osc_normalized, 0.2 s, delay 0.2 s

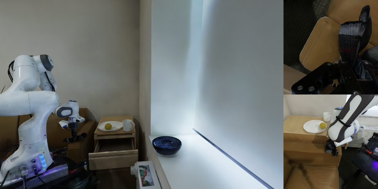R 355 318 179, -1 3 -100, 28 96 3, 20. Camera -199 -850 737, 78 61 -14, 61 -79 0

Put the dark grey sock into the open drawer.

[0.002, -0.004, 0.176, -0.002, -0.002, 0.009, 1.00]
